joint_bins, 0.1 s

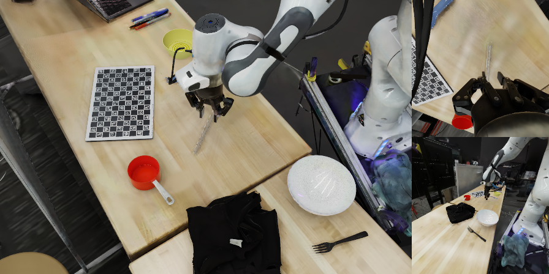R joints 2 8 -19 -140 6 148 -76, 463 -151 52, 0 0 -100, -80 60 0, 40. Camera 681 569 1030, -16 -55 -82, -96 28 0

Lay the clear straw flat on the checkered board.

128 130 128 130 129 127 130 115
